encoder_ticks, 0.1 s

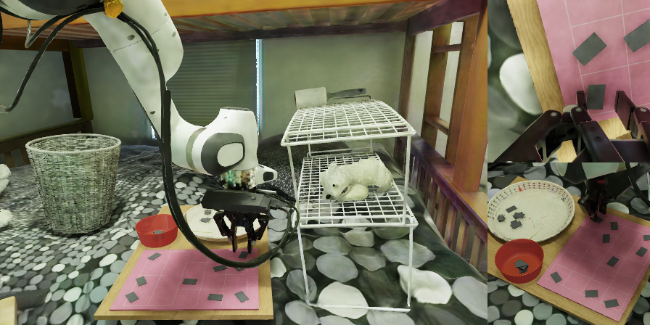R joints 4 36 6 -114 -7 151 -28, 592 114 45, 0 1 -100, -68 73 1, 36. Camera 225 -512 488, 50 82 -29, 85 -53 -4
2097,2453,2120,754,1972,3763,1726,36

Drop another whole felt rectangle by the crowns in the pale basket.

2108,2475,2111,767,1967,3774,1744,36
